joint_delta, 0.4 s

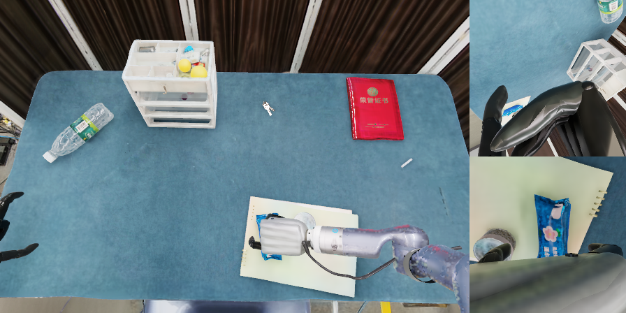R joints 56 -83 -11 -65 -130 61 -13, 330 -115 73, 12 1 -99, -13 99 -1, 96, tips -6 72 137, -12 153 141, -18 79 85, -37 77 79, -49 76 65. L joints -3 -66 -5 -94 85 87 6, 314 425 215, 52 -51 -69, 85 21 49, 102, tips 18 68 139, 24 157 142, 28 79 84, 40 79 69, 58 77 63. Camera 236 -16 862, 36 1 -93, 5 -100 0

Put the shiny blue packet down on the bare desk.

R507489500507500497501497t500500500i500500500
